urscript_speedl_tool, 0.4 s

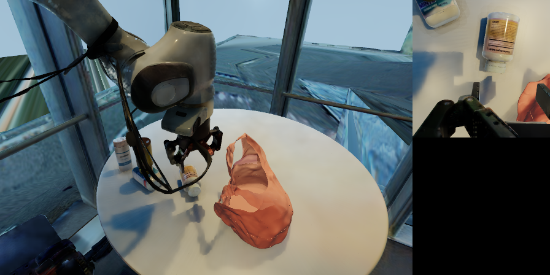R -24 395 492, 1 99 15, 91 -7 40, 69. Camera 525, 1 53 85, 100 -1 0

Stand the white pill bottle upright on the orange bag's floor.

speedl(in_tool([-0.078, -0.004, 0.009, 0.07, 0.70, 0.23]), a=5)
rq_move(57)
